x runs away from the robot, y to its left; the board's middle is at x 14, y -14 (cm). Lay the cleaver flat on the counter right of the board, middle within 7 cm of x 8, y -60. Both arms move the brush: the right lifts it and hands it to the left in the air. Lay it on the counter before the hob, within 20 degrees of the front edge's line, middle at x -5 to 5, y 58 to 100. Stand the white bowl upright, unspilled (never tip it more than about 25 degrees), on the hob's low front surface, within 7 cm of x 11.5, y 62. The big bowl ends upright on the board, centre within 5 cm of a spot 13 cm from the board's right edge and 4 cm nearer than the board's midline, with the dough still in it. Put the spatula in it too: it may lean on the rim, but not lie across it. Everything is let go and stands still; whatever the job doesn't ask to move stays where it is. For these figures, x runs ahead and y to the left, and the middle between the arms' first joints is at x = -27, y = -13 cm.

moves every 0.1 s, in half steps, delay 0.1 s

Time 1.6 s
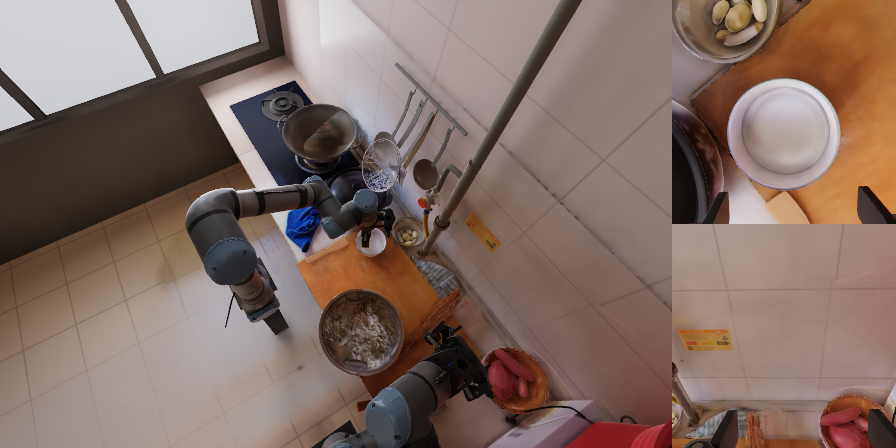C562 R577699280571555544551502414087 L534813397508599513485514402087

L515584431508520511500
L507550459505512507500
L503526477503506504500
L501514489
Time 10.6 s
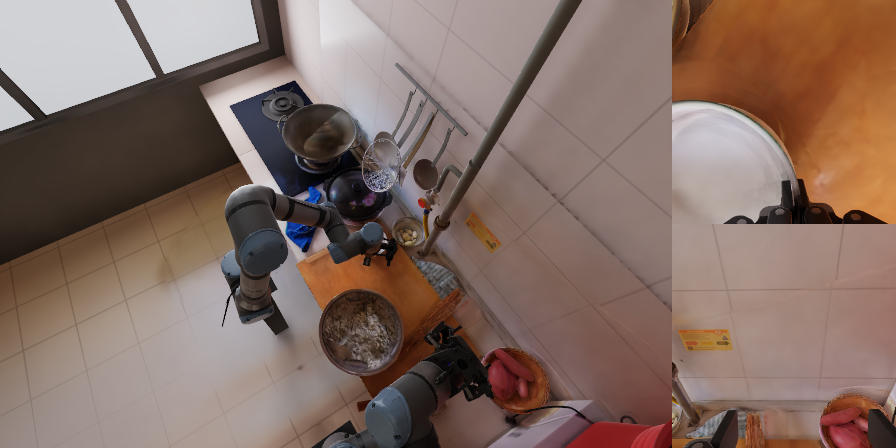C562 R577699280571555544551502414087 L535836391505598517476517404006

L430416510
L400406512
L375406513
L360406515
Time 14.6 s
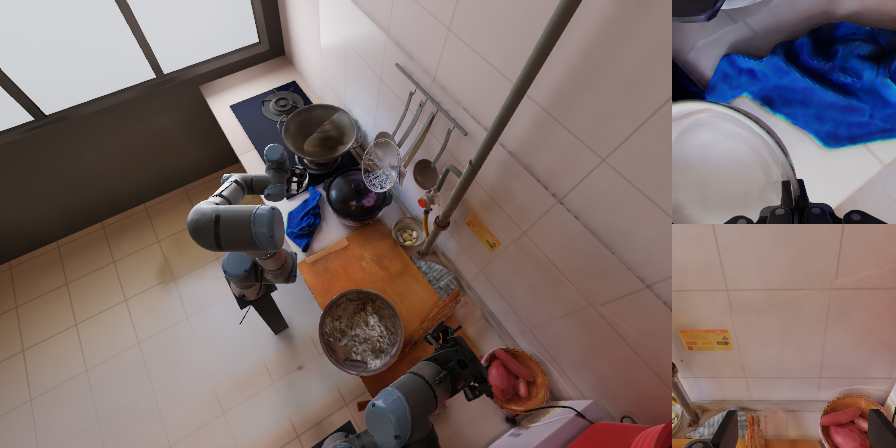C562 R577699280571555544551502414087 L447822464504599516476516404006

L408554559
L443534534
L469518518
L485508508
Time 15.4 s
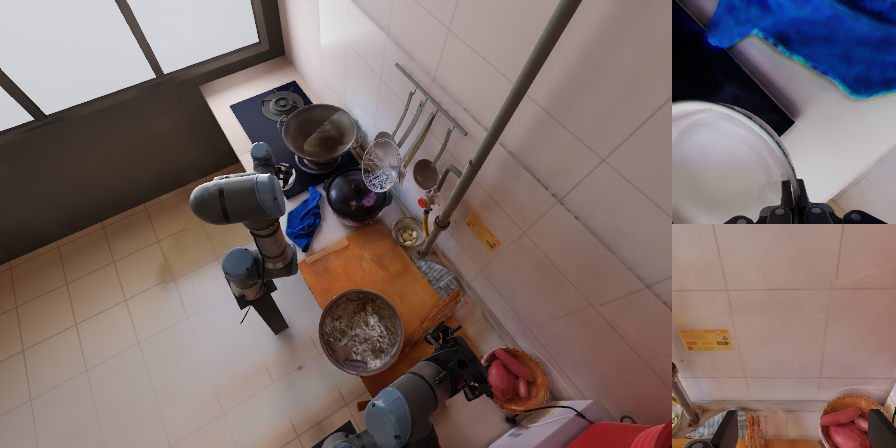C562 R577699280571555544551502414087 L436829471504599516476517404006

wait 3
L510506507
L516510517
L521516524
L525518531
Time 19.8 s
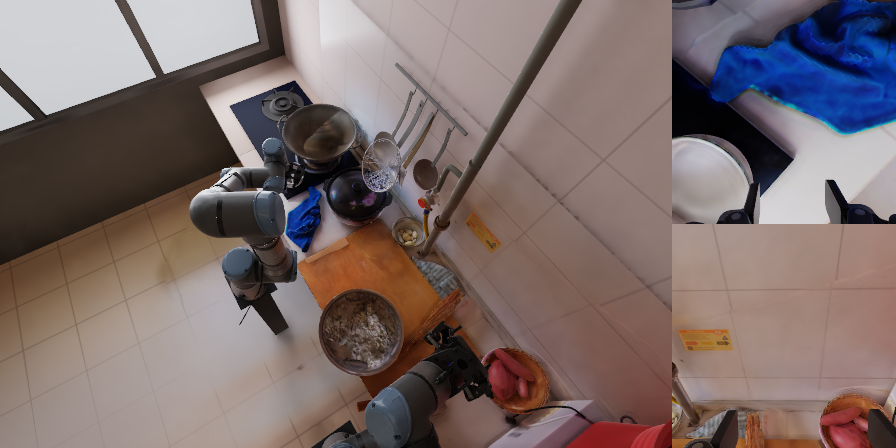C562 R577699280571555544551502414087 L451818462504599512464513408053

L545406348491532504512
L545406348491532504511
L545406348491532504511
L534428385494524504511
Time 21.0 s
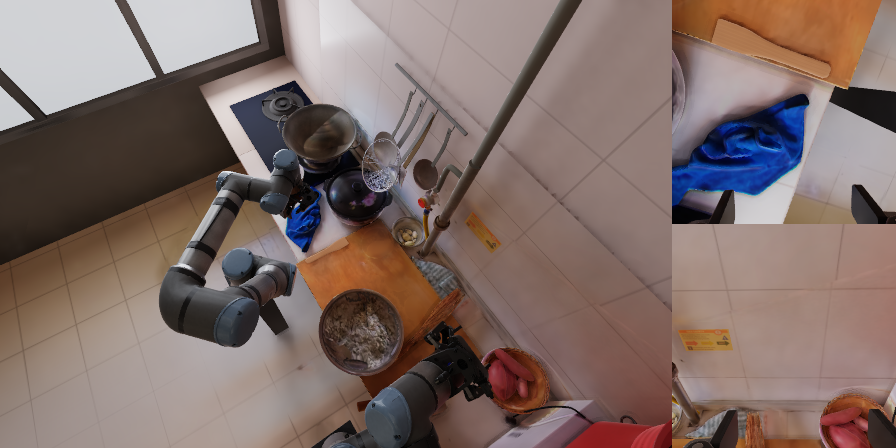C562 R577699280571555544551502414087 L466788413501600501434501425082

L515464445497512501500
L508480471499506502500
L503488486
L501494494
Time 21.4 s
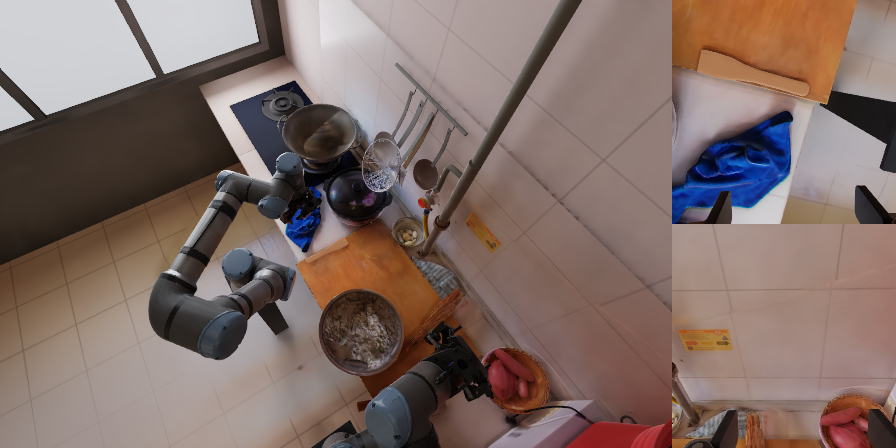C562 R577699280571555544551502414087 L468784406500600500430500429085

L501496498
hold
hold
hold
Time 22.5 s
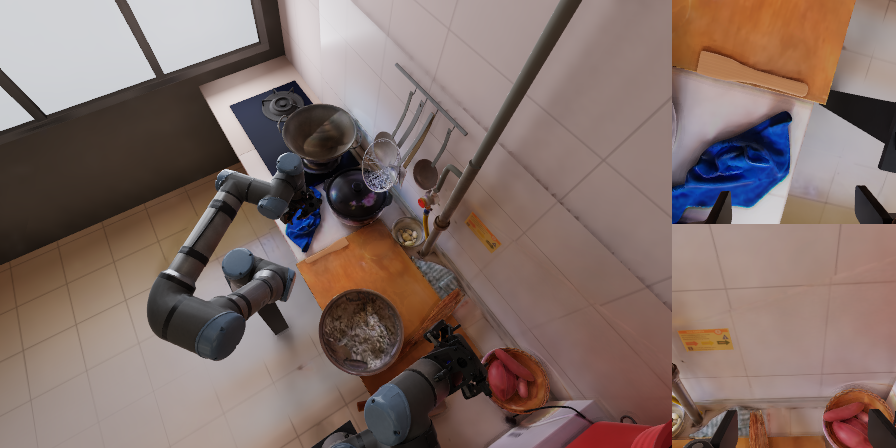C562 R576702282571557542547507412087 L468783406500600500430500429085

R468608585531558549500
R470626595536568554500
R475642599538576557500
R481650596538580557500
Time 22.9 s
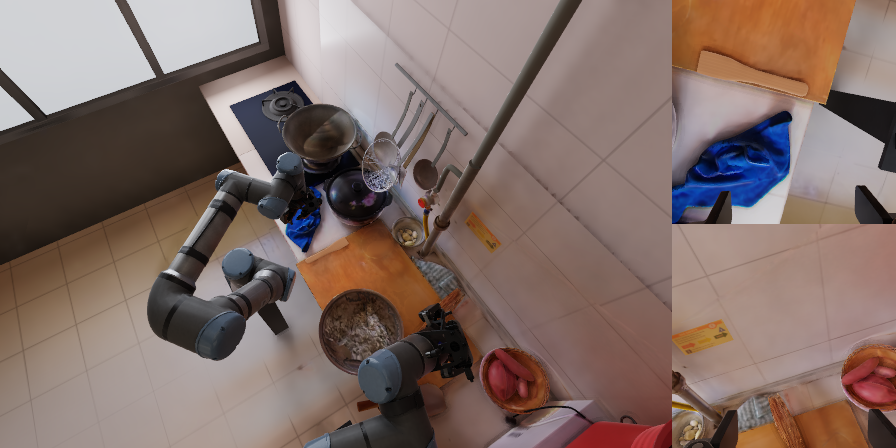C562 R572714292567566533521527406087 L468783406500600500430500429085

R488650590536578554500
R494642578532574548500
R499624564528564539500
R501594547520548528500
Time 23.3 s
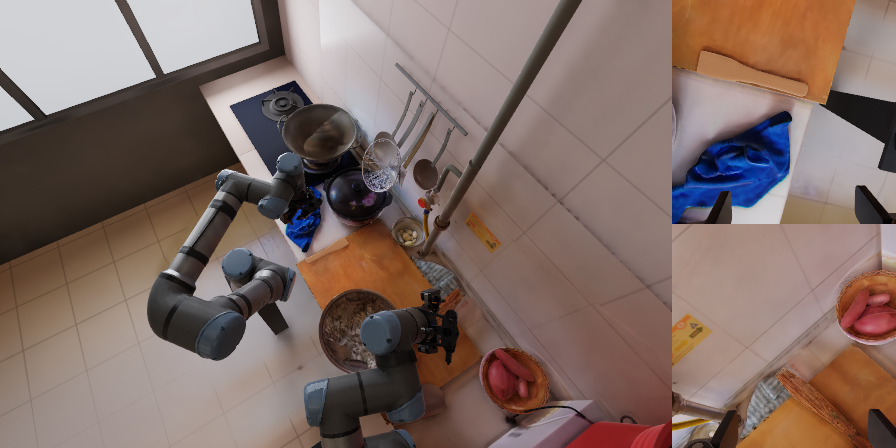C562 R570732303561576523483541410087 L468783406500600500430500429085

R501562530513532518500
R501538516508518511500
R500520509504510506500
R500510504
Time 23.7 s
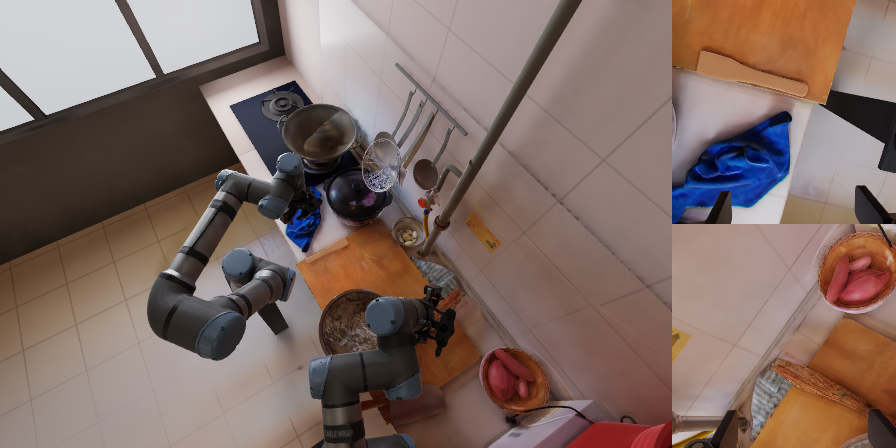C562 R571739306558579520469544416087 L468783406500600500430500429085

R499506502
hold
hold
hold
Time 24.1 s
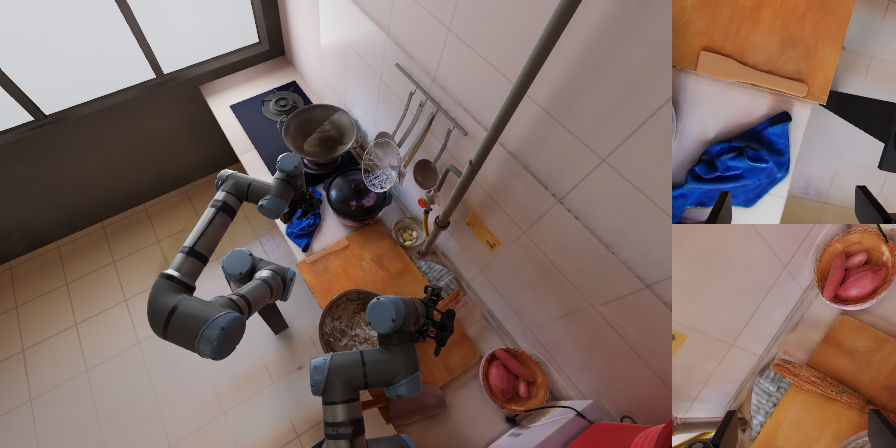C562 R571740306557580519467543416087 L468783406500600500430500429085

R501502503502502501500
R501512507503506504500
R503528513507516508500
R503550520511526514500
R506574528515538519500
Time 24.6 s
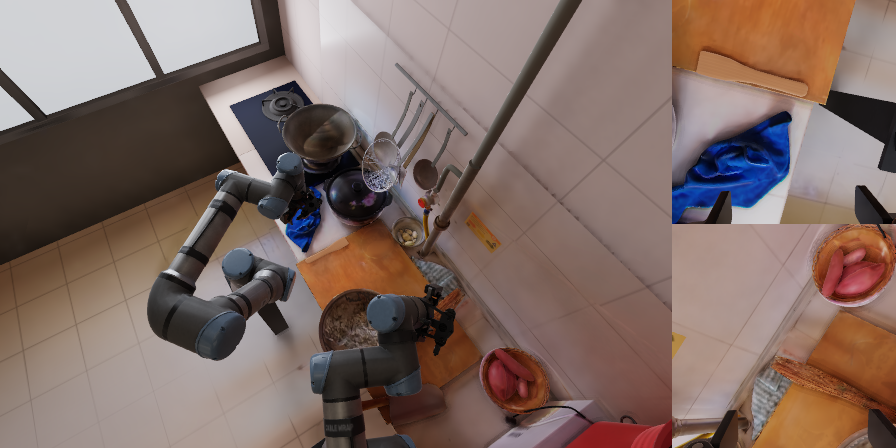C562 R571742307556581518463544418087 L468783406500600500430500429085

R509598536519550525500
R513618540521562529500
R517638542523572534500
R521654542526582538500
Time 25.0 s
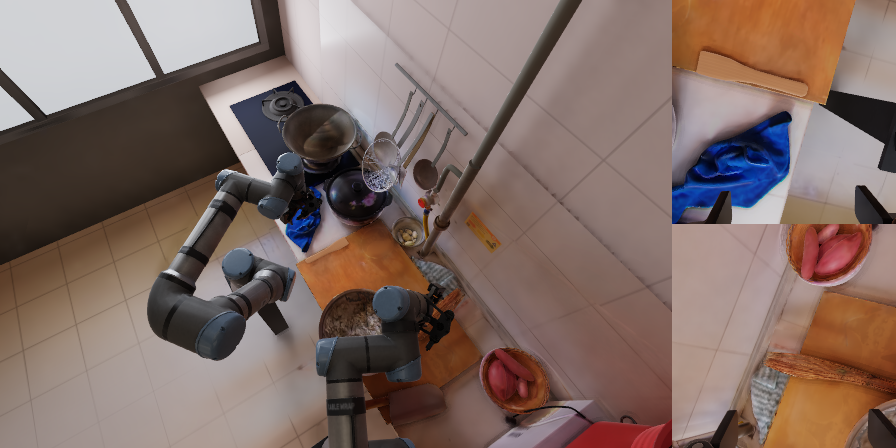C562 R572754312551585513442545433087 L468783406500600500430500429085

R525670539528590539500
R529682535527598540500
R532690530527604540500
R534696522525608539500
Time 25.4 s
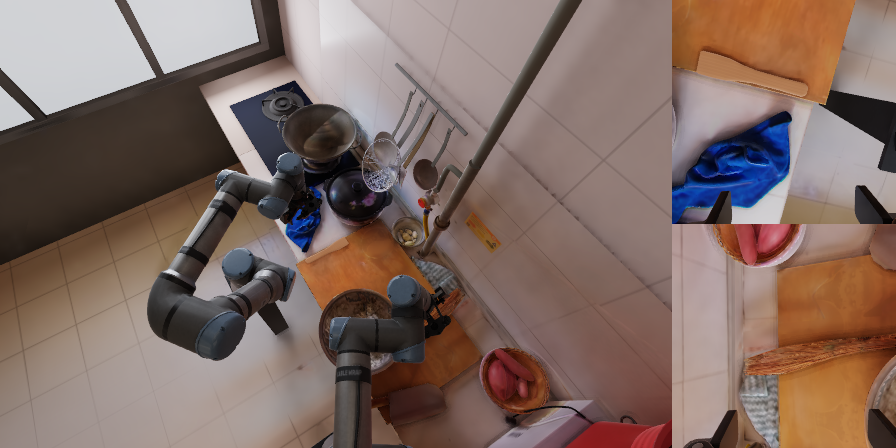C562 R575774317539592506415539465087 L468783406500600500430500429085

R536700514525610539500
R538698506523612539500
R535696497520610537500
R534688490518608536500
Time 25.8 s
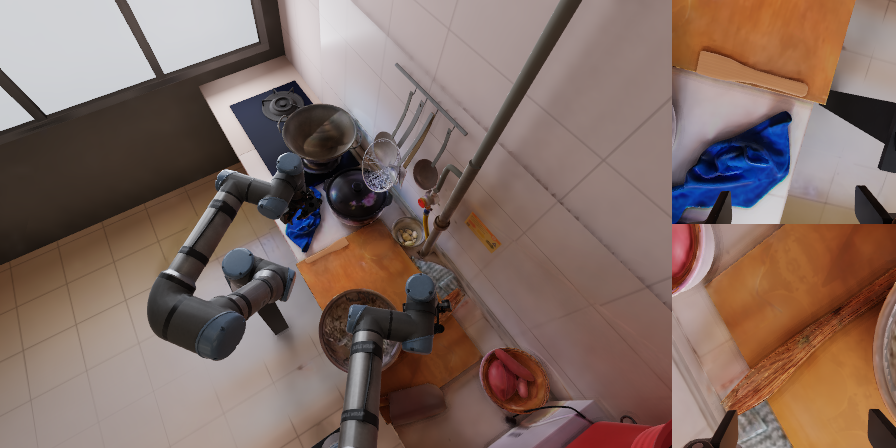C562 R579798319525597501404525512087 L468783406500600500430500429085

R530678484514604534500
R527664478511598532500
R523648476510590530500
R520630474507580526500
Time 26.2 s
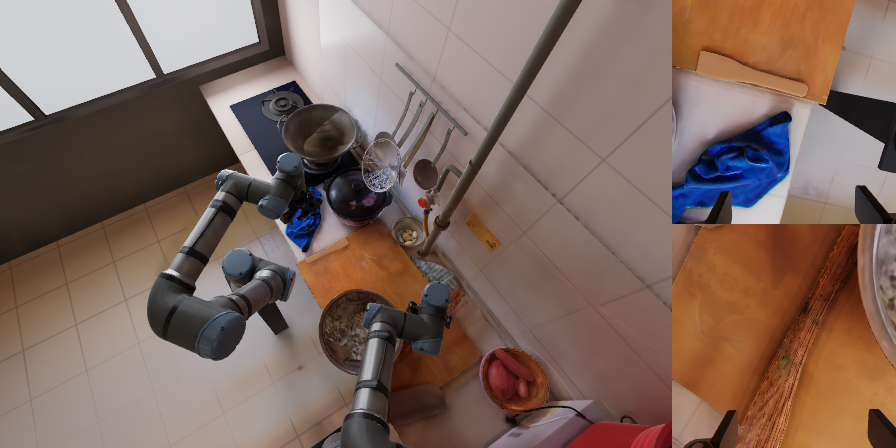C562 R583819317511599499416510553087 L468783406500600500430500429085

R516610477505568521500
R511588479503556517500
R508564484503540513500
R504540488501526507500
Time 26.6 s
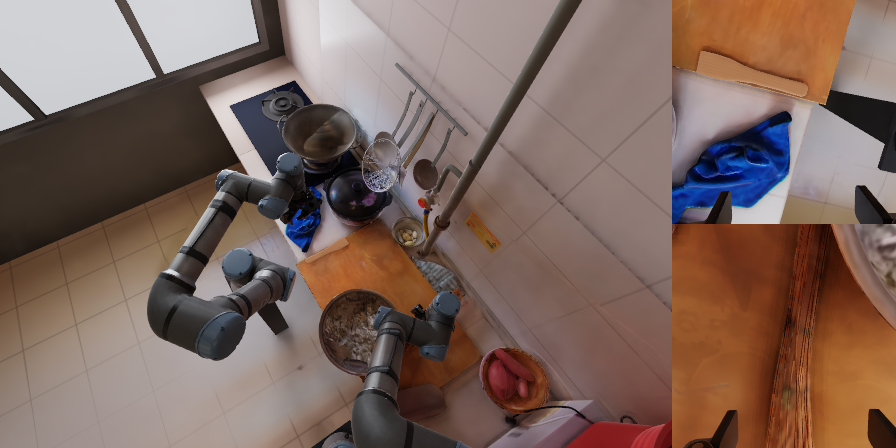C562 R585831314502600499433502574087 L468783406500600500430500429085

R502524492500514504500
R500512496501506503500
R500506496
hold
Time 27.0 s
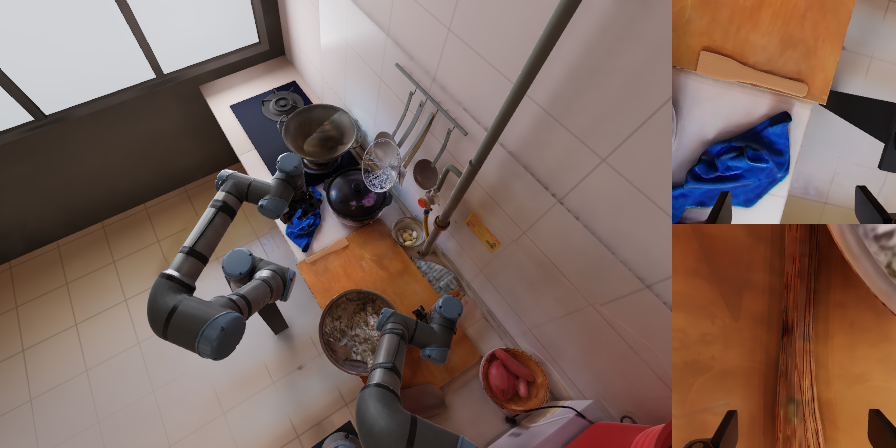C562 R585834314500600500437500578087 L468783406500600500430500429085

hold
hold
hold
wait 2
R496508498500500500469
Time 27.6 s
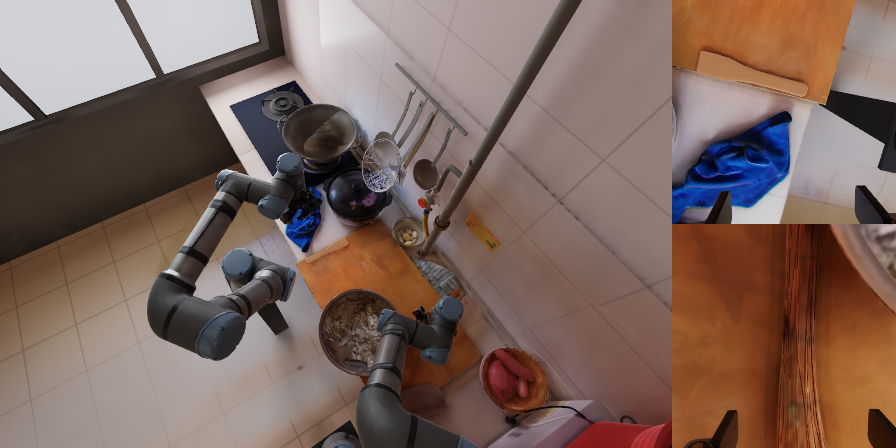C562 R585835313500600500437500578087 L468783406500600500430500429085

R492516494500498500469
R488524492500498500469
R490522493
R491524495500498500484
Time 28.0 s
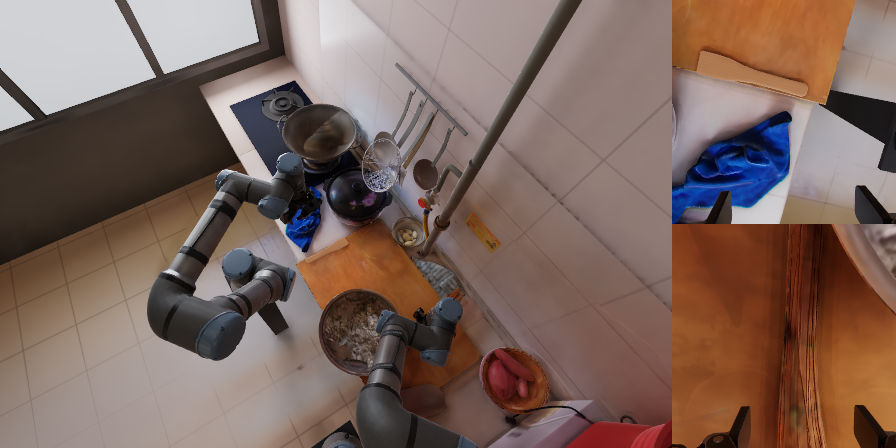C562 R584836312500600500437500577058 L468783406500600500430500429085

R495526497
R496526498
R497526501
R497526501
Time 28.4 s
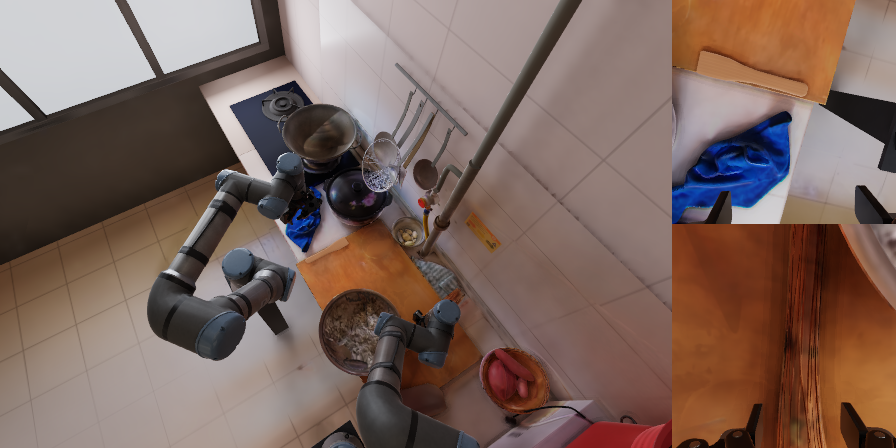C562 R584839312500600500436500577056 L468783406500600500430500429085

R499524502
R499522502
R499520502
R500518500
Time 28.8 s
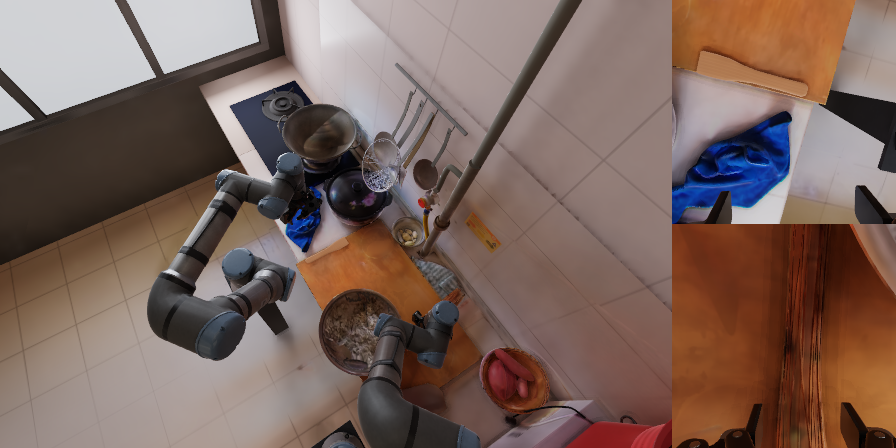C562 R584842312500600500436500577056 L468783406500600500430500429085

R498516499
R498514499
R498512499
R499512502
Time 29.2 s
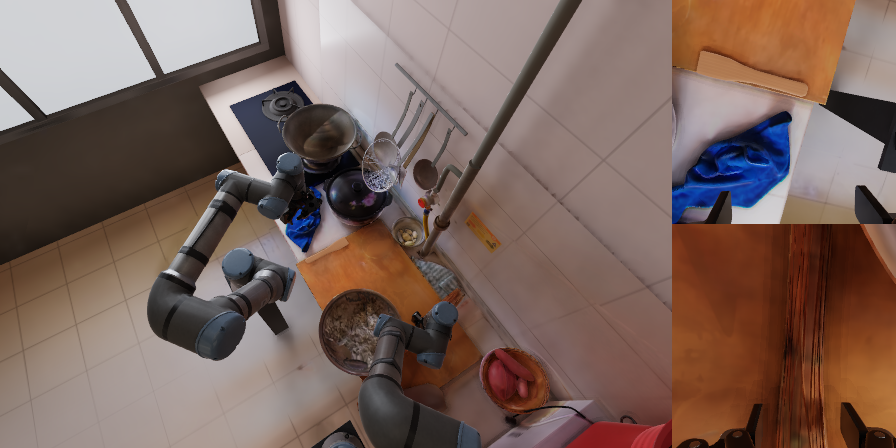C562 R584844312500600500436500577056 L468783406500600500430500429085

R499510502
R499510502
R499510502
R499510502
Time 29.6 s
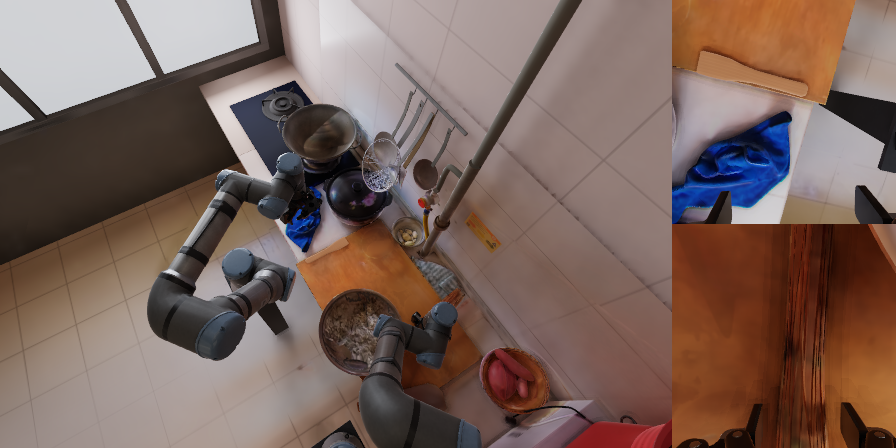C562 R584845312500600500436500577056 L468783406500600500430500429085

R499510502
R499510502
R498508499
R498508499
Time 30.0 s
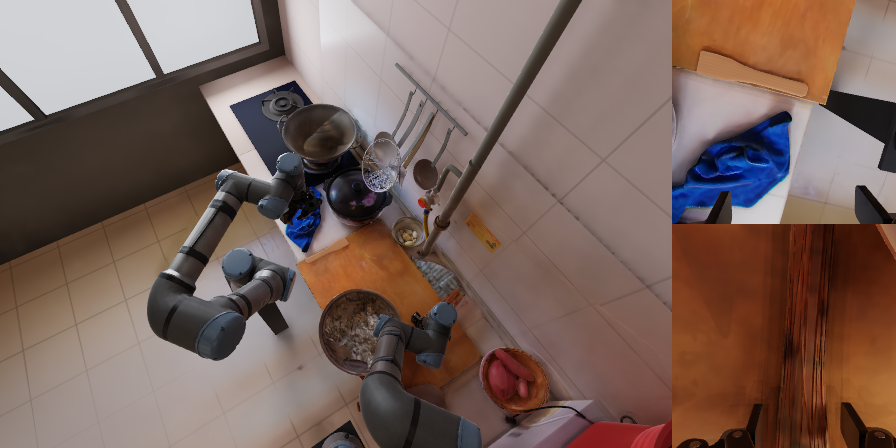C562 R584846312500600500436500577056 L468783406500600500430500429085

R498508499
R499508502
R499508502
R499506502
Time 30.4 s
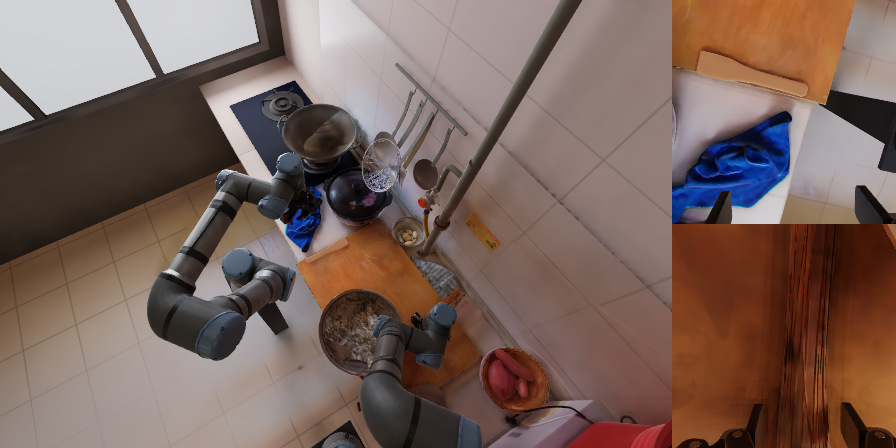C562 R584847312500600500436500577056 L468783406500600500430500429085

hold
hold
hold
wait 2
R500500500500500500460
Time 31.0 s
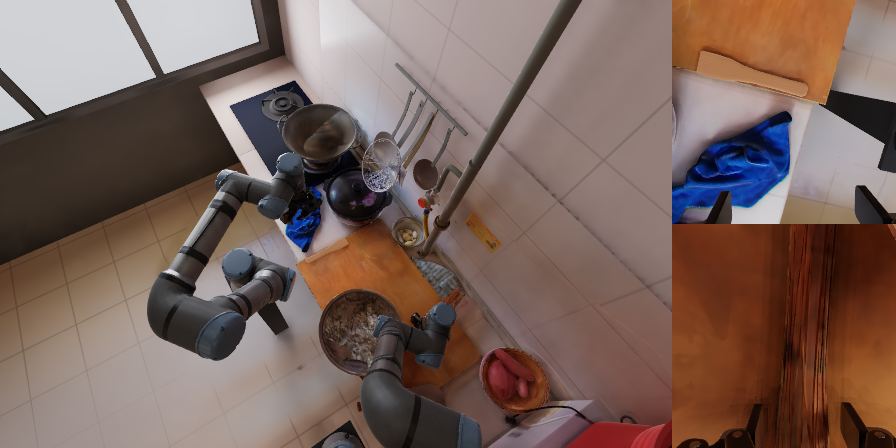C562 R583847312500600500436500577056 L468783406500600500430500429085

R500500500500500500460
R500498500500500500460
hold
R500498500500500500460
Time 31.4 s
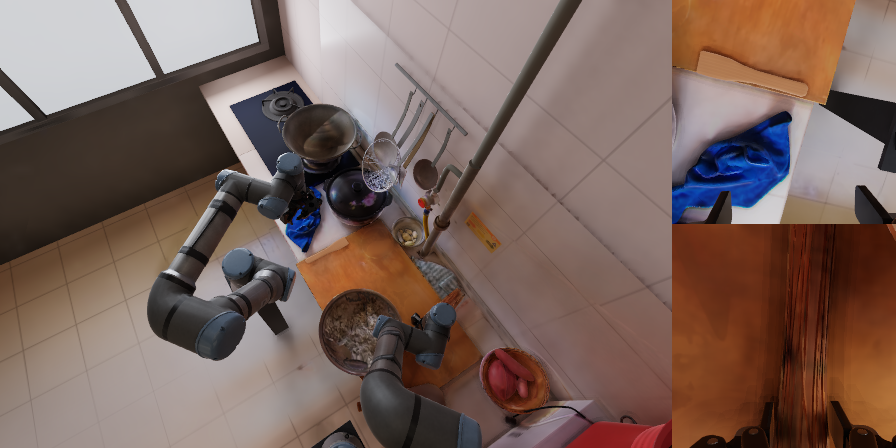C562 R583848312500600500436500577036 L468783406500600500430500429085

R500498500500500500464
R500498500500500500464
R500498500500500500464
hold
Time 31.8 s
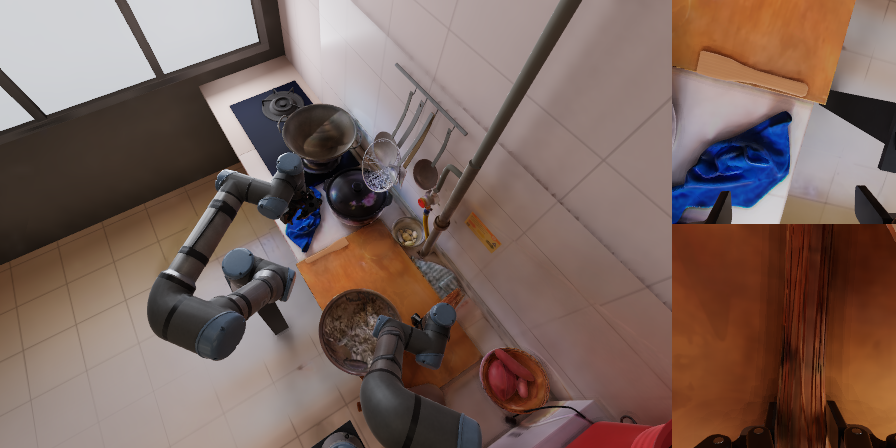C562 R583847312500600500436500577036 L468783406500600500430500429085

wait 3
R507488495500492500490
R511478488500484500490
R516452481500470500490
R519430476500460500490
R506398488500450500490
R491372500500444500490
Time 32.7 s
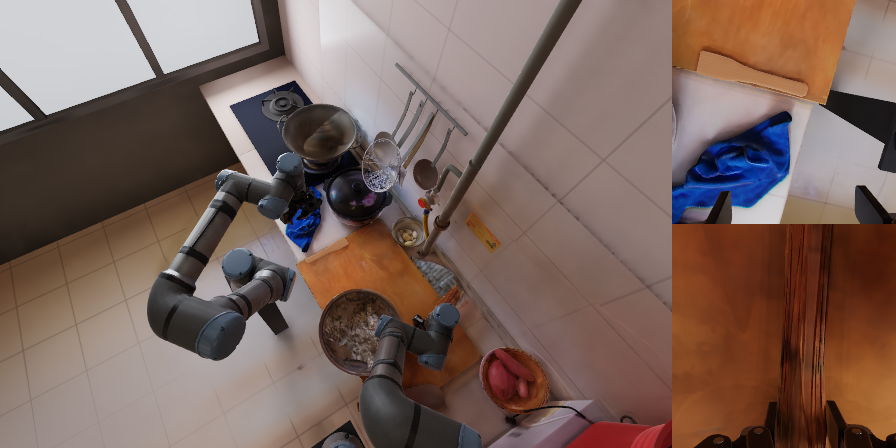C562 R585841310500600500427500568036 L468783406500600500430500429085

R477354515500440500490
R465340525500438500490
R461350528500444500490
R464364527500450500490
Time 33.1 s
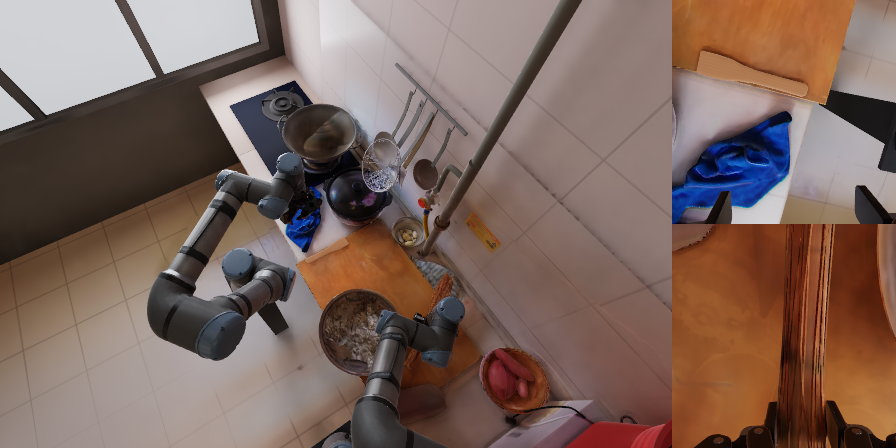C562 R582823312500600500412500548036 L468783406500600500430500429085

R473402518500464500490
R483436512500476500490
R490466506500486500490
R495484502500494500490
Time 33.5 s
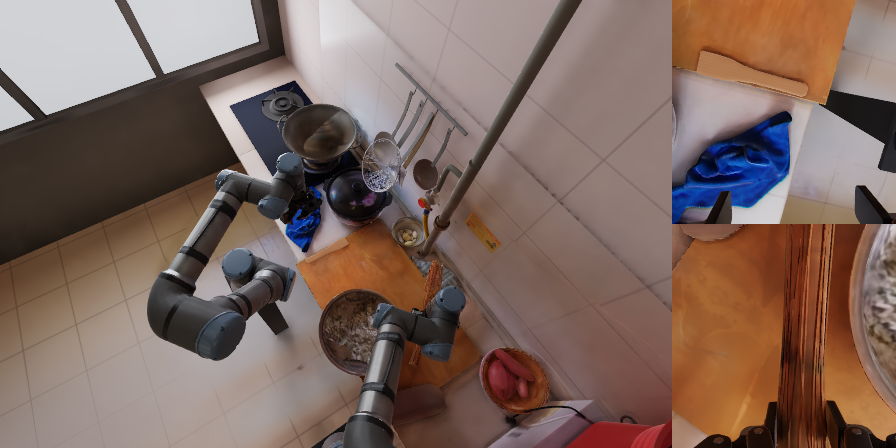C562 R579812314500600500406500535036 L468783406500600500430500429085

R497492501
hold
hold
hold
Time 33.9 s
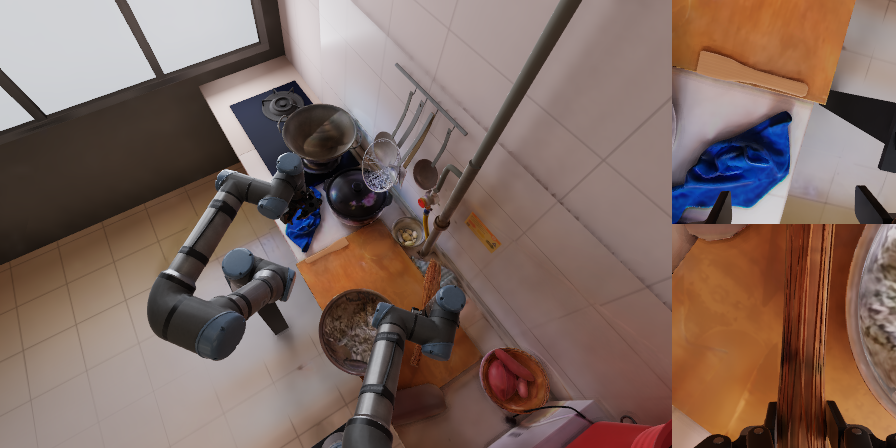C562 R579811314500600500406500534036 L468783406500600500430500429085

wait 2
R488498523500490500490
R450488582500468500490
R387474662500434500490
R305462740498398499490
R324466707498410499490
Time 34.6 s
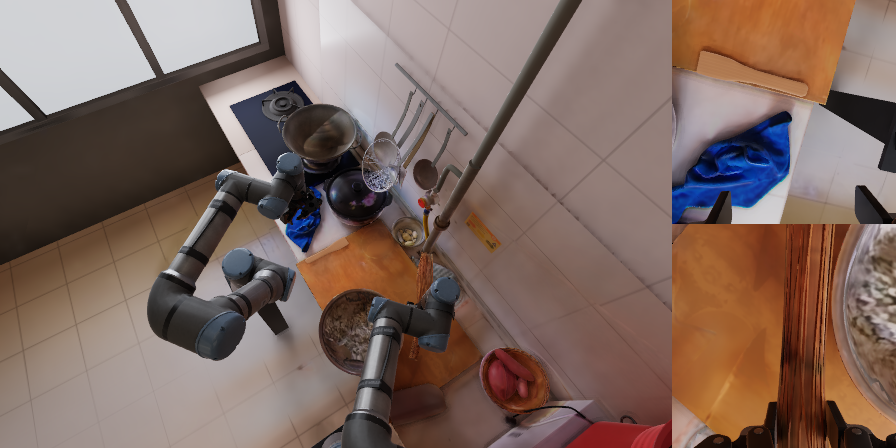C562 R571809326500600500402500517036 L468783406500600500430500429085

R362476654498432499490
R308472672500418500490
R238468695500398500490
R268474667500412500490
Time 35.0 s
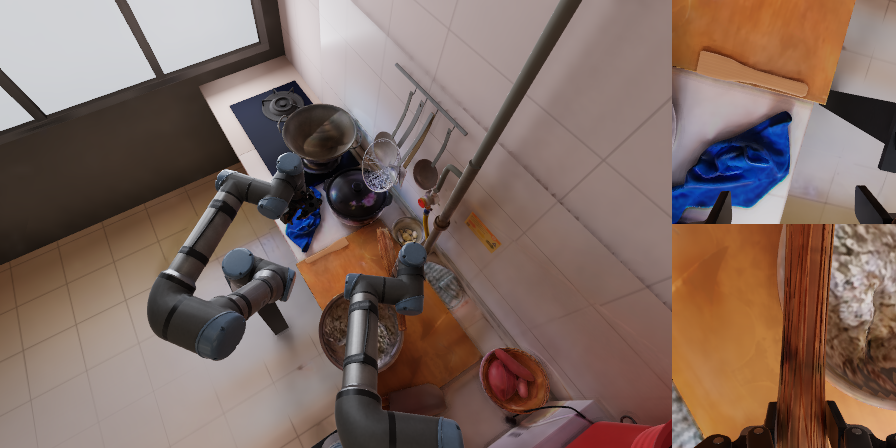C562 R549805350500600500402500482036 L468783406500600500430500429085

R318482621500432500490
R285482615500426500490
R264482607500422500490
R302486586498436499490
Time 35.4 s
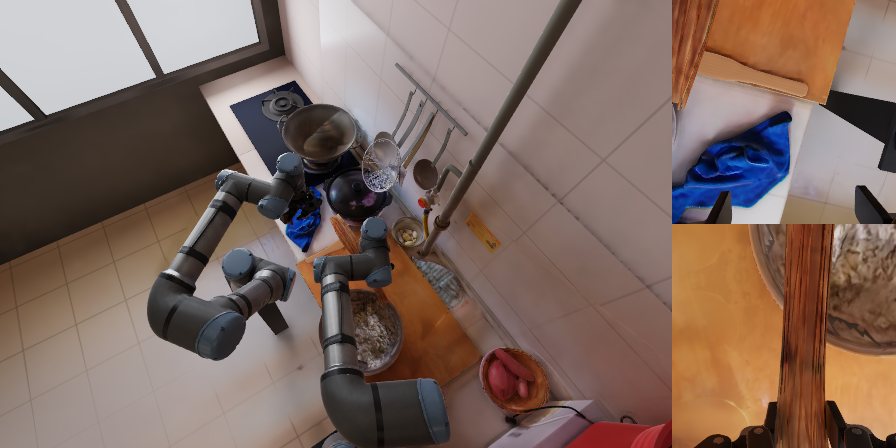C562 R523801367500600500413500450036 L468783406500600500430500429085

R324488568498444499490
R385494541498464499490
R430498523500478500490
R462500512500488500490
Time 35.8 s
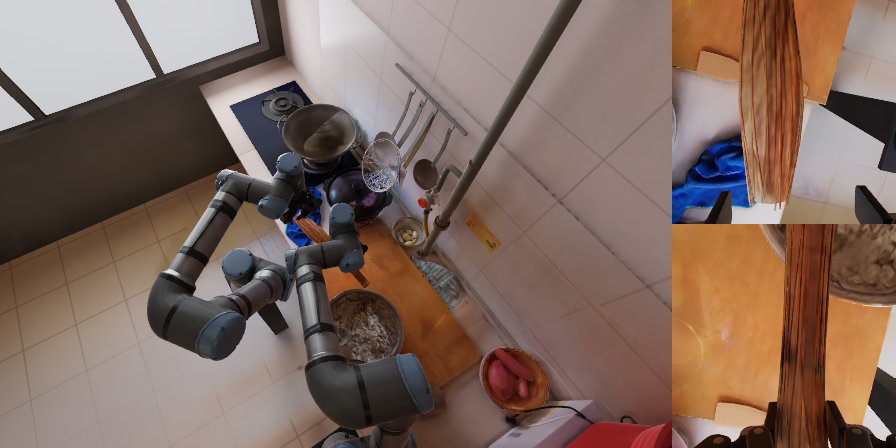C562 R503800374500600500426500432036 L468783406500600500430500429085

R483502507
R492502503
R497504501
hold
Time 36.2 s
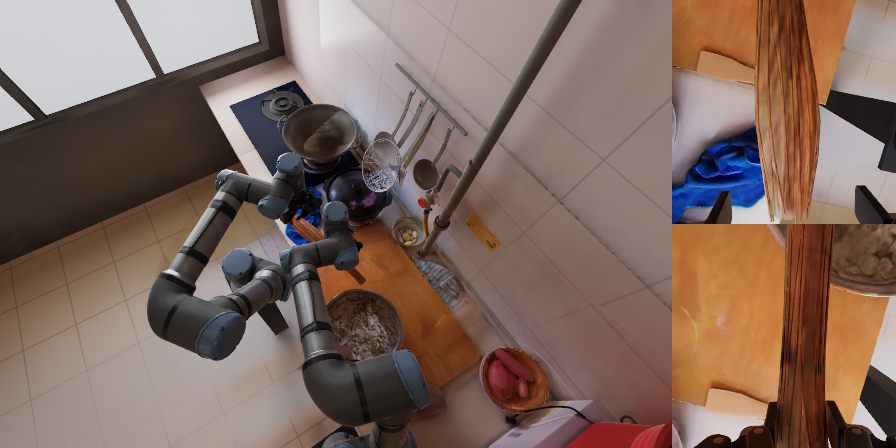C562 R501800375500600500428500431036 L468783406500600500430500429085

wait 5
L498512499
L498524499
L498536499
L498542499
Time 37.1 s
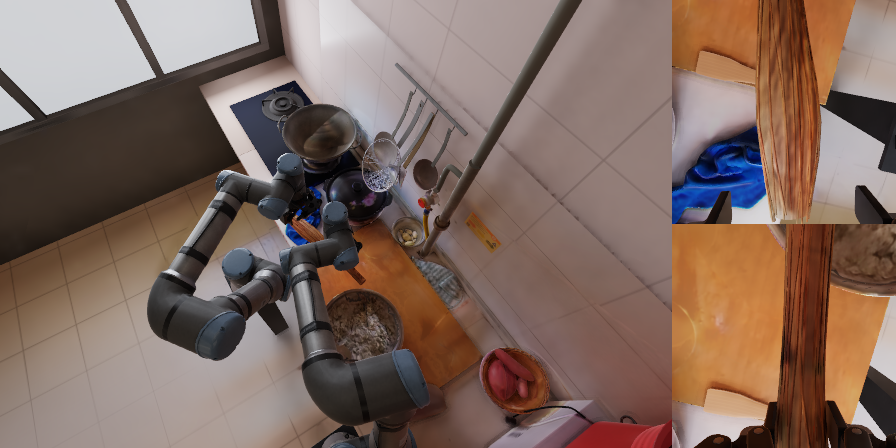C562 R501800375500600500428500430036 L468784406500600500430500429085

L500546500
L500546500500502500500
L500544500
L500536500
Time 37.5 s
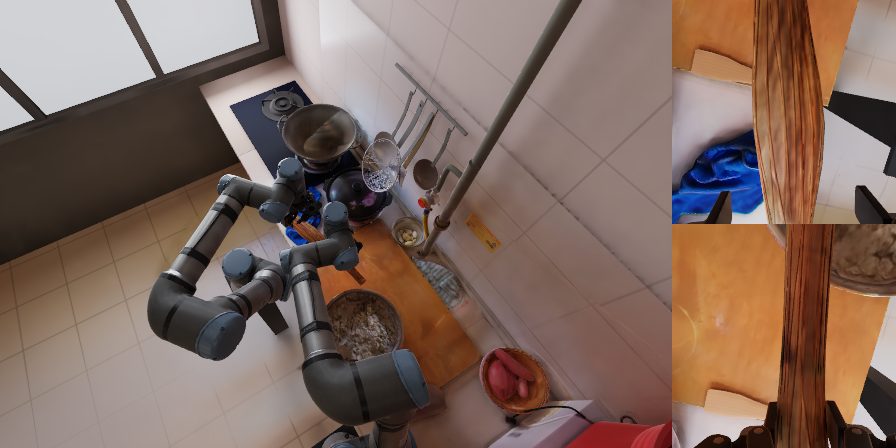C562 R501800375500600500428500431036 L468790406500600500430500429085

L498534499
L498532499
L498530499
L500530500
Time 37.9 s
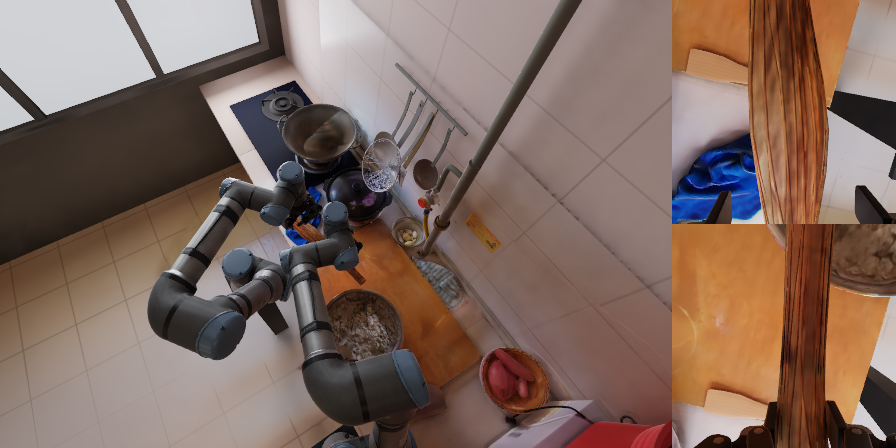C562 R501800375500600500428500431036 L467794406500600500429500429085

L500528500
L500526500
L500524500
L500520500
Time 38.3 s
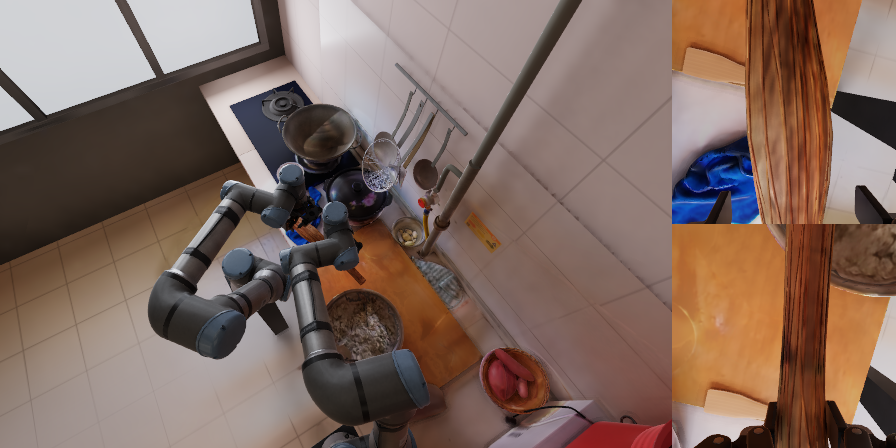C562 R501800375500600500428500431036 L467797406500600500429500429085

L500518500
L500516500
L500516500
L500514500
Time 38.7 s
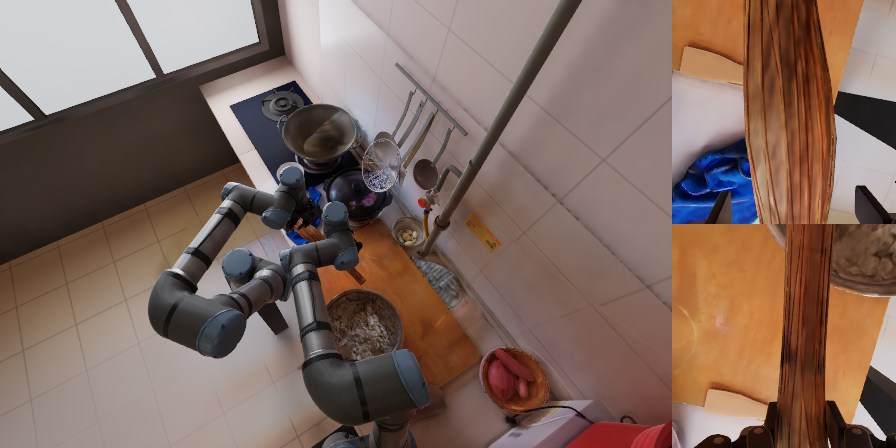C562 R501800375500600500428500431036 L467799406500600500429500429085

L498514499
L498512499
L498512499
L500510500
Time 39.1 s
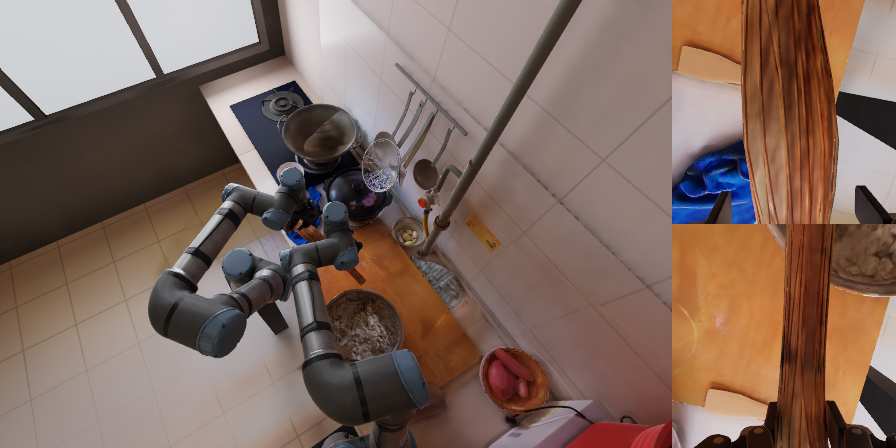C562 R501800375500600500428500431036 L467800406500600500429500429085

L500510500
L500510500
L500510500
L500510500
